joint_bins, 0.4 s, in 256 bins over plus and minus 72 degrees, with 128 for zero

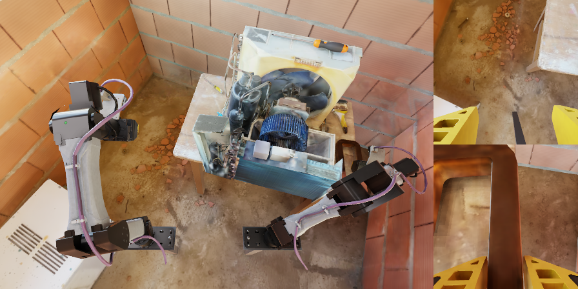R joints -65 120 78 -22 -33 -45, 279 -619 34, 65 -11 -75, -20 -98 -2, 23. L joints 12 76 97 -82 7 12, 278 265 306, 49 -2 -87, -5 -100 0, 53. Camera -100 -20 916, 47 -1 -88, 0 -100 1

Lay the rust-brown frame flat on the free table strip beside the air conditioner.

130 117 150 103 111 148 0 126 119 120 145 137 140 143
